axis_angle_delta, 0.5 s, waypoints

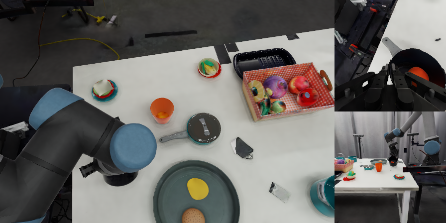R 382 -65 121, -44 15 -88, 81 49 -32, 6. Camera 553 -218 708, 3 45 -89, 100 -7 0

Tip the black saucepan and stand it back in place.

position: 0.0 4.0 0.7; rotation: -1.00 -0.03 0.00 19.3; gripper: 0.0
